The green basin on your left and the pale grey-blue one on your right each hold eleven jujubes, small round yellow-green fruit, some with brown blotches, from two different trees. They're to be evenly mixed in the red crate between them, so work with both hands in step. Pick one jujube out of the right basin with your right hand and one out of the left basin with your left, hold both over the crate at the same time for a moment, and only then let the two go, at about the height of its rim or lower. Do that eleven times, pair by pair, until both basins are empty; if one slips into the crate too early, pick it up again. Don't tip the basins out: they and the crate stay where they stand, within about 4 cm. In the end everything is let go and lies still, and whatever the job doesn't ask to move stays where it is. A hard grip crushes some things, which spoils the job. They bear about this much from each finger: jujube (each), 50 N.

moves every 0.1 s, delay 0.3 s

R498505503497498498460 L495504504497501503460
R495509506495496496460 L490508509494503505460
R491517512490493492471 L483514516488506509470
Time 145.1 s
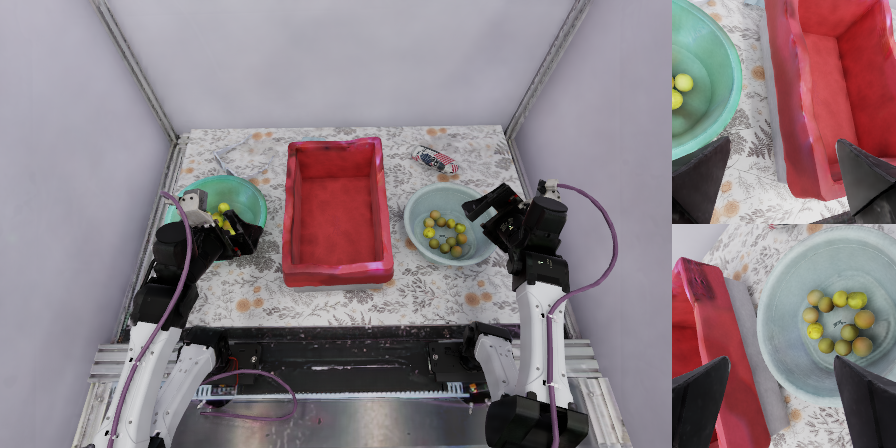C560 R582682366495549587573561470087 L447678354528536589590457489087

R489520516488491488500 L478514520486509512500
R490521519487490485500 L478508522486513514500
R493520519488490484500 L479507521487516515500
R495518517489490483500 L479510520486516516500
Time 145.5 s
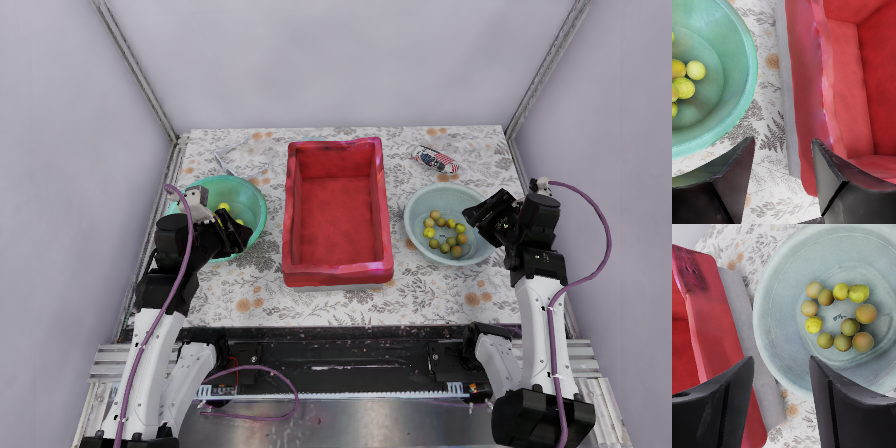C560 R579686367492554583576558470047 L443685358525548584591460495047

R495517518489489483500 L478510519486516516500
R495520517488489483500 L477514519485516516500
R495522516487488483500 L476517518485515516500
R496524514487488483500 L475520516484514517500
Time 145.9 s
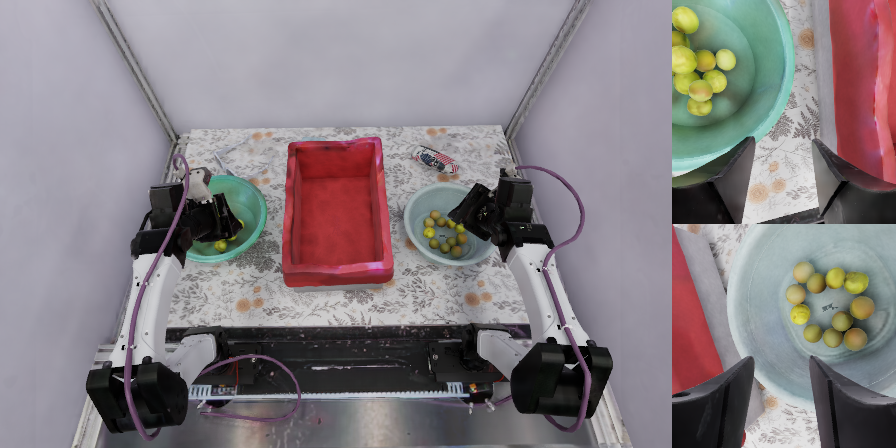C560 R575696372490569572585543470047 L435692365525568569595470494046

R497524514487488483500 L474522515484513518500
R498523512488489484500 L474521514484511517500
R499519510490490486500 L476519511486510516500
R500515508491491488500 L479514508488509514500
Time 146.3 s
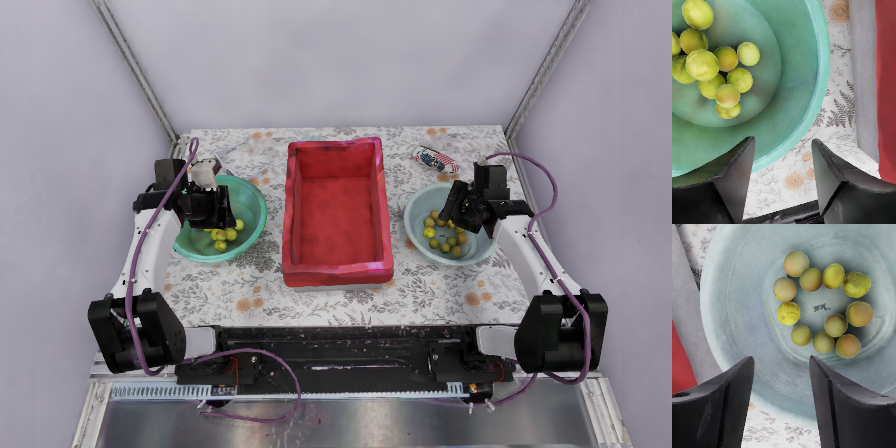C560 R572704376492579561593529475047 L430699371525581554597479486046

R501507506495494491500 L485505504493507510500
R501505506496495492500 L488502504494506509500
R501504504496495493500 L490501503495505507500
R501504505496495493500 L491502504495504507500
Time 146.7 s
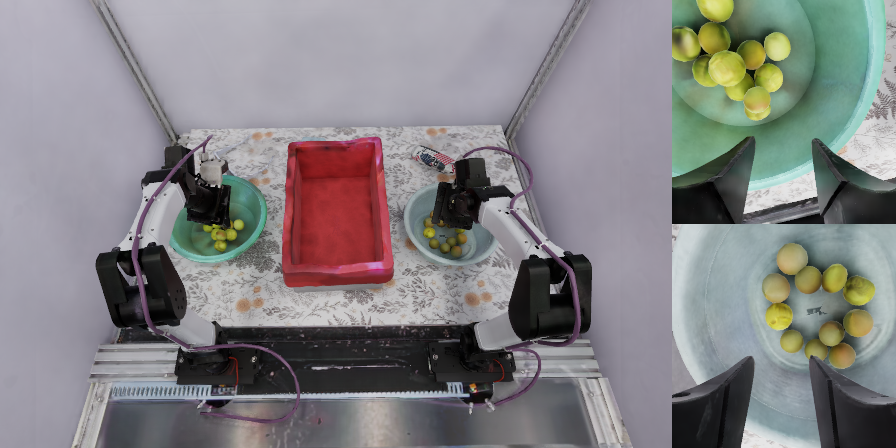C560 R570712379496587550597514482047 L423708375517591537597490480046

R501504504496495494500 L492503504495504506500
R501504503496496494500 L493502503495504506500
R500503503497496494500 L495500504496504505500
R500503504497496494500 L495500504496504505500
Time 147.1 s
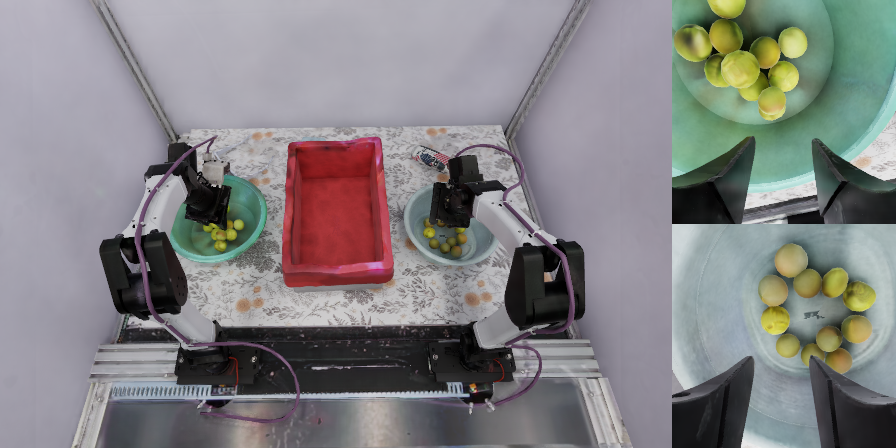C560 R570715381499589545599508486047 L420711376512595530597495477046

R500503503497496495500 L496500504497504505500
R501500503498497496500 L497497503498504504500
R502498502499498496500 L498495502499503503500
R501496502500498497500 L499493502500503502500
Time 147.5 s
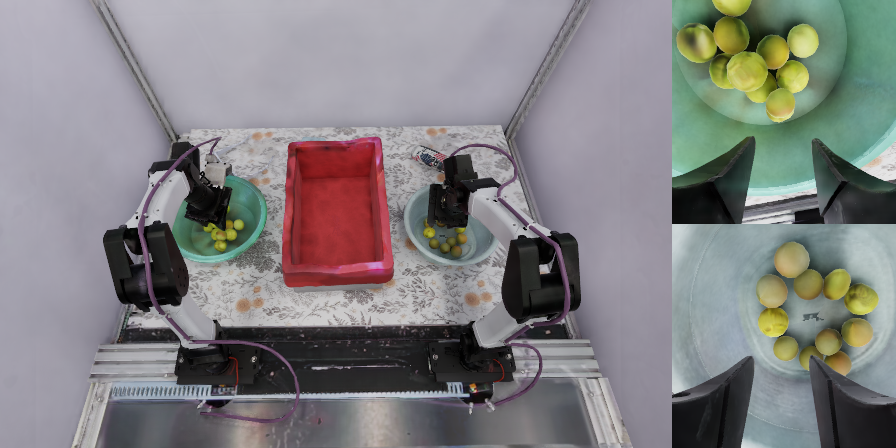C560 R569718381501591542599505489047 L418714377509596525597497475046

R501496502500498497500 L500492502
R501496502500499497500 L500492502
R501496502 L500493502
R501497502 L500494501
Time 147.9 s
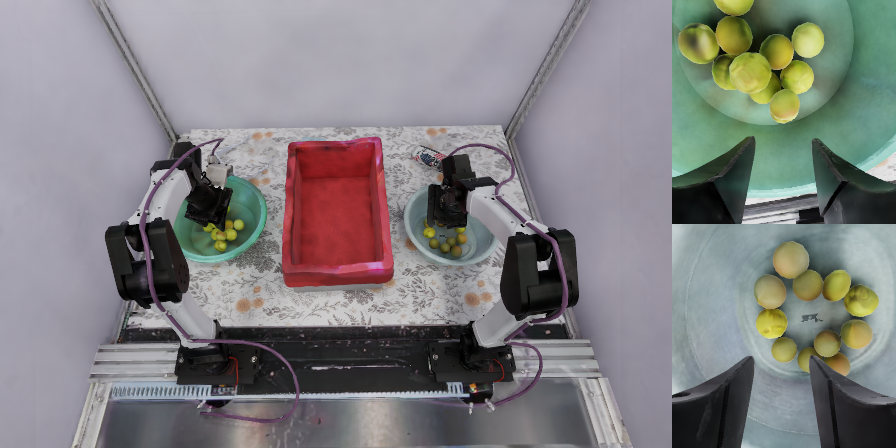C560 R570719381501591541599503489047 L418715377508597524597499474046

L500497499
L501499498
hold
hold
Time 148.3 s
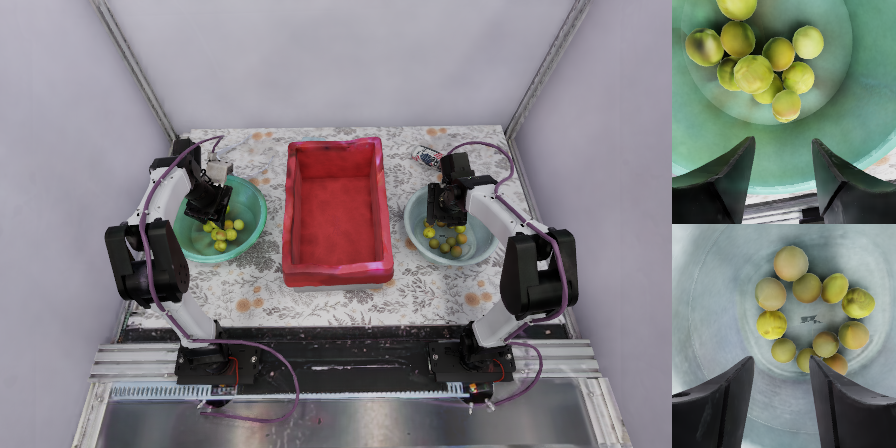C560 R570717382503591541600501490047 L418713378507597525596500472046

hold
hold
hold
R498502502 L500503501500497500500
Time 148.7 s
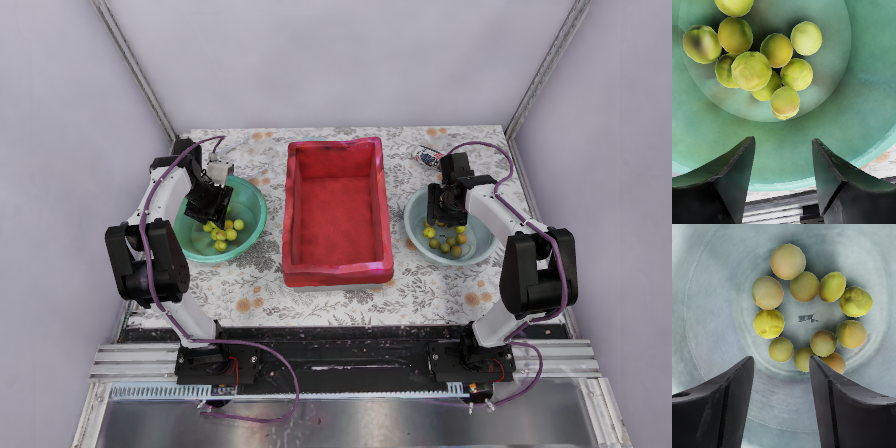C560 R570718381504591540600500490047 L418713378507597524596500472046

R497504503 L499505501500495500500
R496507504 L499507501500493500500
R496507505 L500508502500492499500
R496507507 L500510502500491499500
R496507508 L501512501500490499500
R496508508503501501500 L501513500500489499500
R496509508503501501500 L501514499500489499500
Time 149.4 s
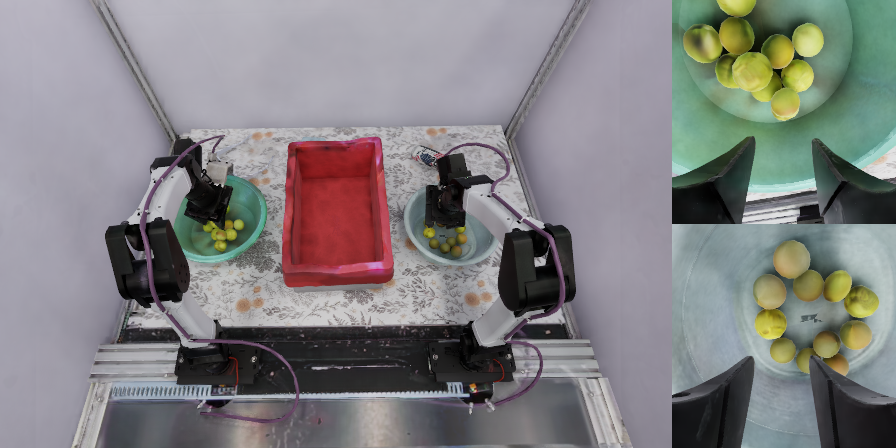C560 R569720381504592539600500491047 L418713378507597524597500474046

R496510507 L501516497499489499500
R497512505 L501517497499489499500
R497513504 L501517497499489500500
R498514502 L501517497499490500500
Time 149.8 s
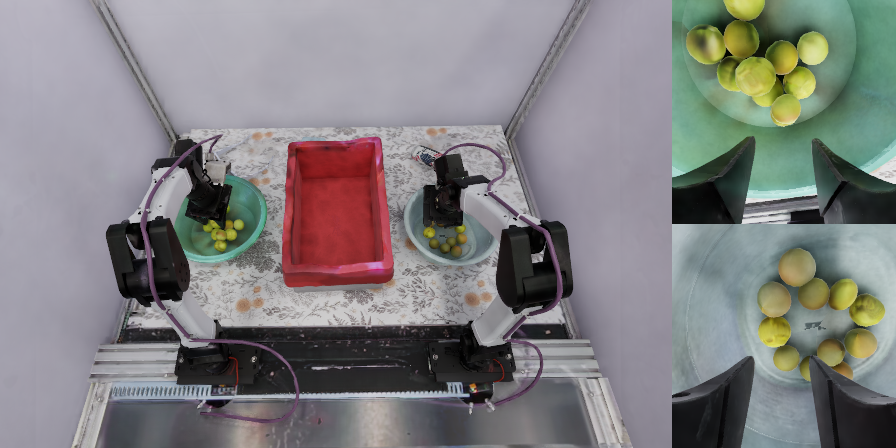C560 R568721383503592540600500492047 L418715379505597525598500481046

R498516500 L501517497499490500500
R499517498 L501517498499490499500
R499517498 L501517497499490499500
R499517498 L501517497499490499500
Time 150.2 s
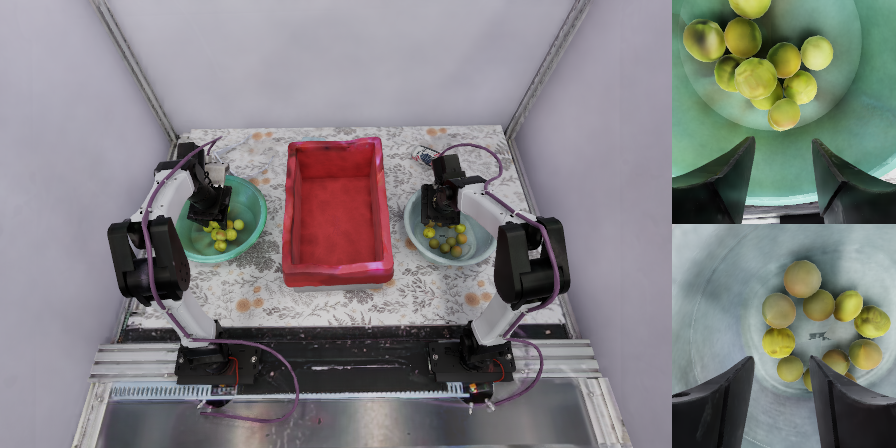C560 R567723385503591541600500493047 L418717379503597525599500488046

R499517499 L501517497499490500500
R499517498 L501517497500490500500
R499516498 L500517497500492500500
R499515498 L500518496500494500500
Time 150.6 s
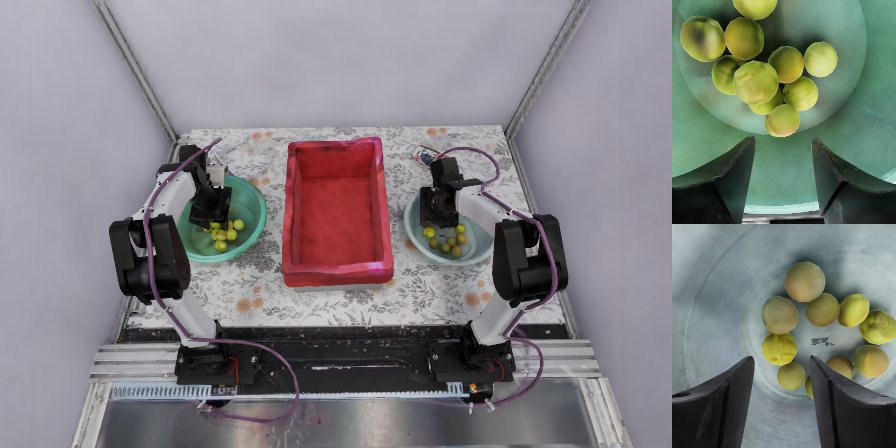C560 R567726385503591541600500493047 L418719379502597525600500495046

R499514498 L500517497500495500500
R499514498 L500518497500496500500
R500515497 L500519497499496499500
R500515496 L500519497499497499500
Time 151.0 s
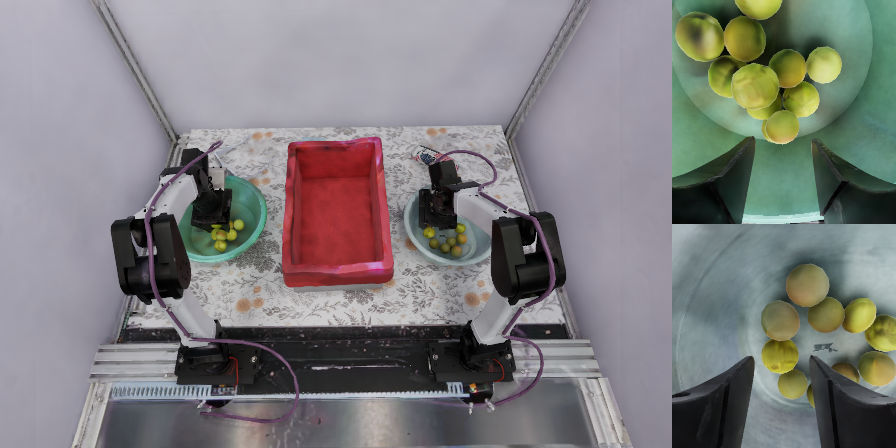C560 R567729385503591541600500493047 L418722379500597525600500500046

R500515496 L500519497499497499500
R500515496 L500518496499497500500
R500514497 L500517496500497500500
R500512497 L500515496500497500500
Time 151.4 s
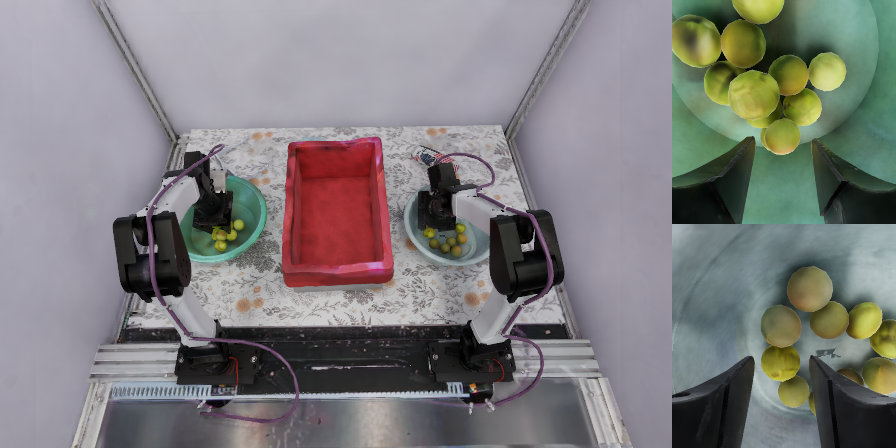C560 R567731385503591541600500493047 L418725379500597525600500500046

R500510497 L500512496500497499500
R500508497 L500510496500497499500
R500507496 L500509496499497499500
R500507495 L500509495499497499500
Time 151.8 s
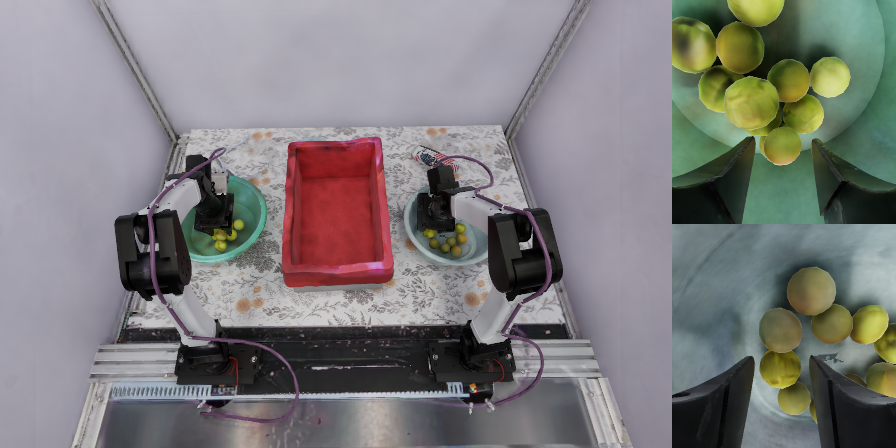C560 R567733385503591541600500493047 L418728379500597525600500500046

R500508495 L500509494499497499500
R500506496 L500508495499497499500
R500503499 L500504497
hold
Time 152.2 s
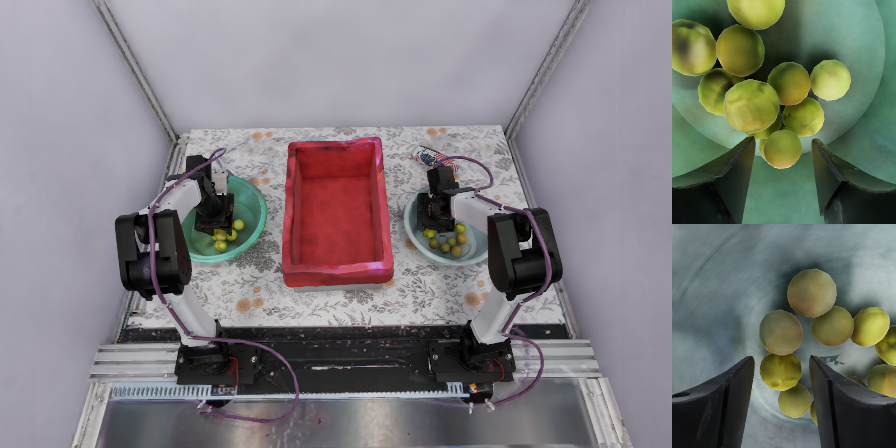C560 R567734385503591541600500492047 L418728379500597525600500501046

hold
hold
hold
hold
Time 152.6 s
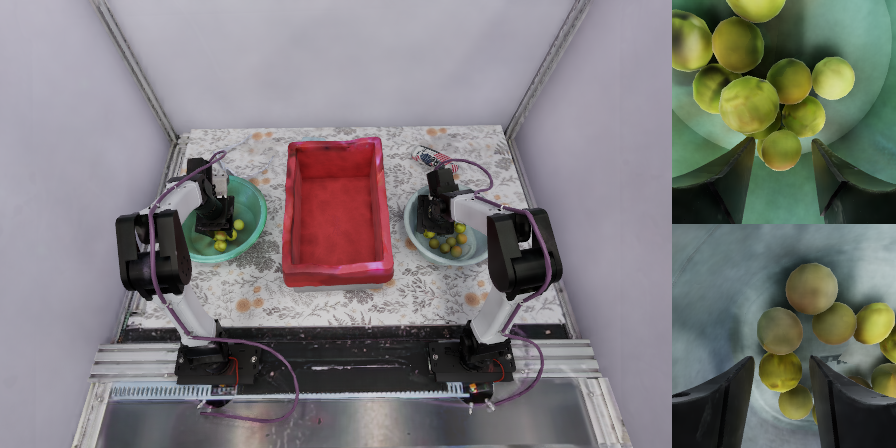C560 R567735385503591541600501491047 L418729378500597524600500502046

R500500499499500500473 L500501499500500500473
R500500499499500500473 L500501499500500500473
R500500499499500500481 L502501499500501499480
R500500499499500500487 L503501499500501499490
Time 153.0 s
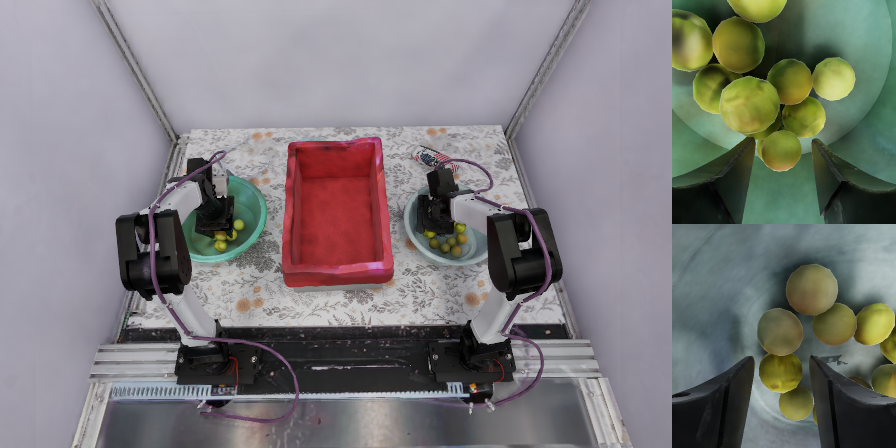C560 R567735385503591541600501491044 L418730378499597524600501503043

R500500499499500500487 L503501499500501499490
R500500499499500500487 L503501500500501499490
L502501499
L502501499
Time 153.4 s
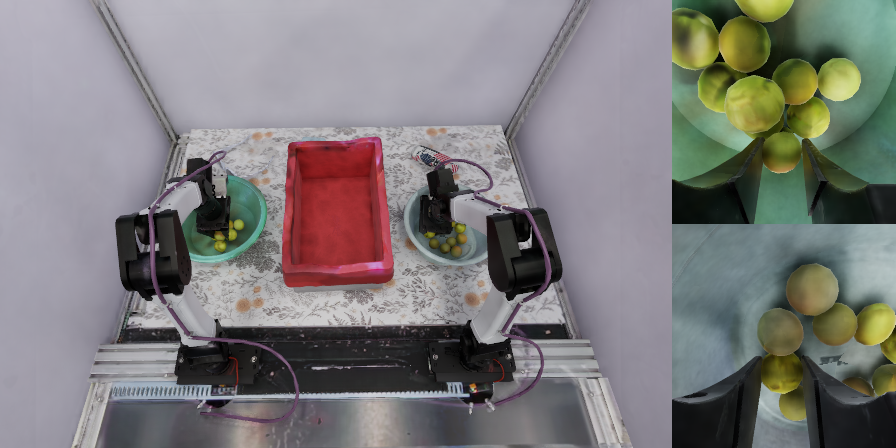C560 R567735385503591541600501491034 L417730378498597525600501504031

L502501499
L502501500
R502487498 L504488496
R504474496 L506476492
R503452495499499502490 L516455487502500497490
R500430499502498504490 L526434484504500495490
R490414502503497508490 L540420487508500493490
R491432502503497507490 L532434494508500494490
R486439496500497508490 L536439494508499492490
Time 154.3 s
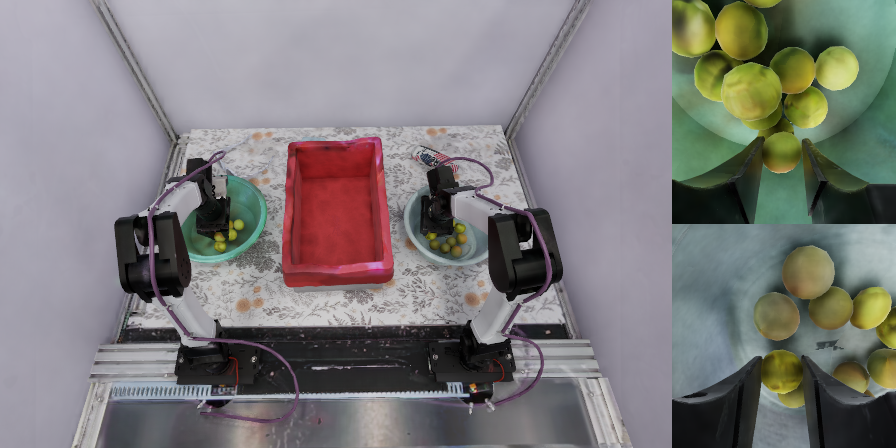C560 R567734382504593536600499491034 L418728376498597523600501504031

R477446491496497509490 L541444490507498491490
R466437494495496511490 L551437490508497490490
R457431501497496512490 L558428492512498489490
R465456496496497510490 L541441495510497491490
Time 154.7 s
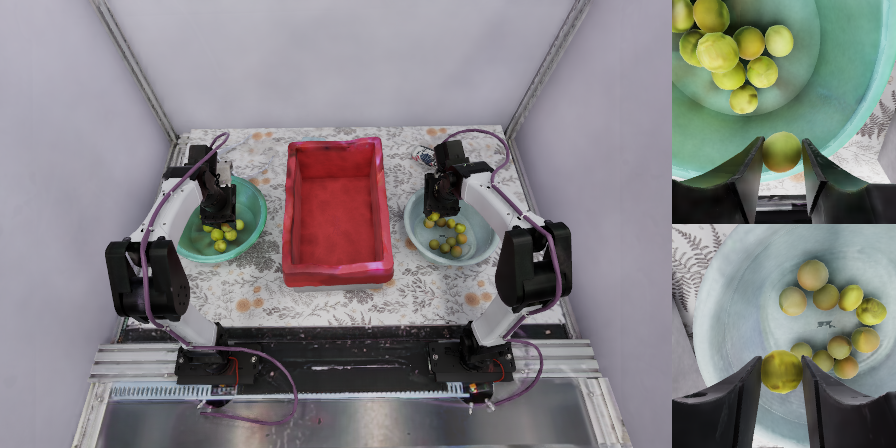C560 R565713386499592540600504492034 L428711375503595531600496503031

R465464491493497509490 L538446493509496491490
R467473489492498508490 L534457491507496492490
R460467496494498509490 L537458491507496493490
R464473497497498509490 L531462493508497494490
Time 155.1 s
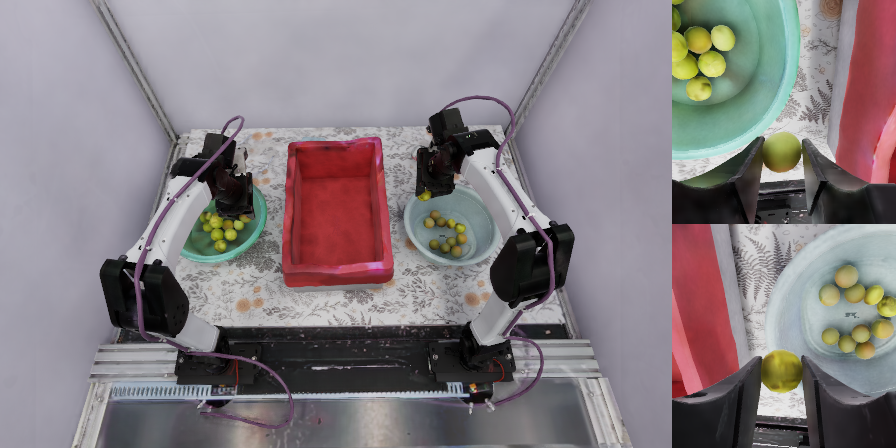C560 R554692388489591539599513496034 L444696374511591539599487503031

R465480495496499508490 L530464494509496494490
R464484495496499508490 L531466494510496494490
R457486499497499508490 L538469493511496494490
R451488499498498509490 L543470493513496493490
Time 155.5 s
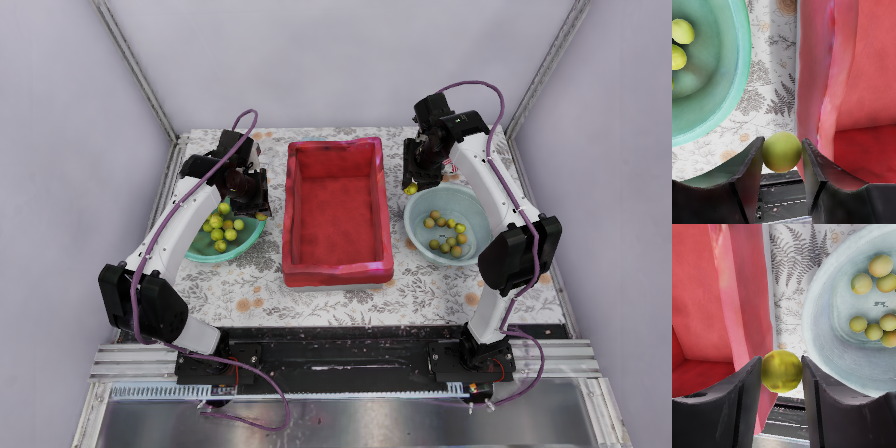C560 R544684387483592534598519498034 L455690372516590541598480504031

R451494499498498509490 L543475496514495493490
R452499500498499510490 L541481498514494492490
R454504501498499510490 L539492498513493493490
R455508503498499510490 L538499499512493493490
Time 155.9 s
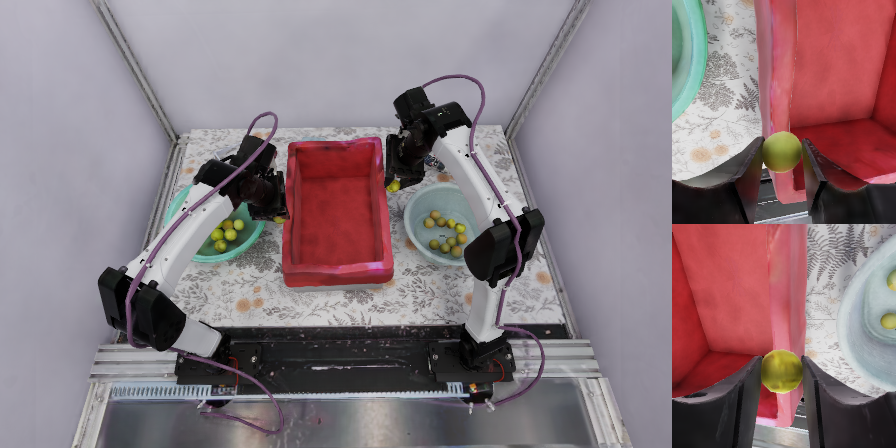C560 R531682387479593531597523499034 L468686368520587545597476503031

R456512506500499511490 L536504501513493492490
R456515509502499512490 L535506503514493491490
R467508509503499511490 L523498507513494492490
R470512508503499510490 L520496509513494492490
